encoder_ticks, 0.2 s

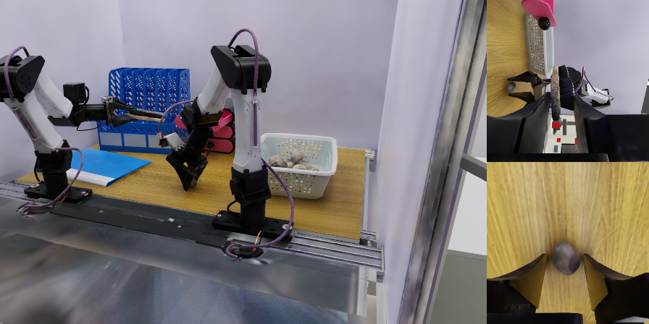R joints 50 93 47 -19 -17 -36, 179 -40 18, 2 49 -87, 100 0 2, 53. L joints 12 64 15 45 67 -87, 248 186 207, 57 -82 -3, 2 -2 100, 32. Camera -763 -522 493, 89 28 -36, 31 -95 0
2621,3109,2577,1828,1857,1637,53,2183,2773,2219,2565,2807,1053,32

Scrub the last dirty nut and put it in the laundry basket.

2622,3132,2602,1818,1844,1631,53,2183,2773,2219,2565,2807,1053,0
